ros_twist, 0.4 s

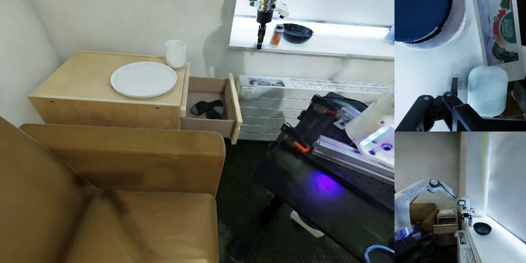R 592 -339 85, -10 -6 -99, -50 86 0, 71. Camera 103 627 484, 46 -51 -72, -70 -72 6

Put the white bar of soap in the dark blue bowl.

twist: {linear: {x: -0.001, y: 0.002, z: 0.000}, angular: {x: -0.01, y: 0.00, z: 0.00}}
gripper: {position: 0.031}
